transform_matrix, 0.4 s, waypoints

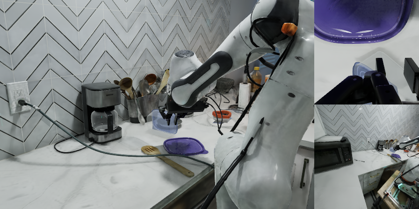R 448 370 111, 35 28 -89, -62 79 0, 27. Camera -535 -57 483, 86 44 -26, 45 -89 0
matrix: -0.701 -0.619 0.353 0.448 -0.553 0.785 0.278 0.370 -0.449 0.000 -0.893 0.111; gripper: 0.027

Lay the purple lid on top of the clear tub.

matrix: -0.681 -0.654 0.330 0.395 -0.590 0.756 0.281 0.372 -0.434 -0.004 -0.901 0.054
